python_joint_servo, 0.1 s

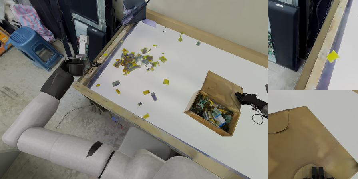R joints 72 59 -75 -71 55 27 43, 595 -248 75, 49 58 -65, 76 -64 0, 2. L joints 69 74 -63 -98 -102 46 23, 378 608 33, 53 22 -82, 39 -92 0, 59. Camera 108 162 747, 31 17 -94, 49 -87 1
right.servo_j([1.264, 1.026, -1.317, -1.248, 0.963, 0.466, 0.753])
right.gripper.move(0.002)
left.servo_j([1.202, 1.290, -1.105, -1.716, -1.784, 0.809, 0.396])
left.gripper.move(0.059)

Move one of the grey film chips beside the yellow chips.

right.servo_j([1.254, 1.026, -1.317, -1.254, 0.966, 0.460, 0.745])
right.gripper.move(0.001)
left.servo_j([1.206, 1.298, -1.100, -1.703, -1.769, 0.805, 0.372])
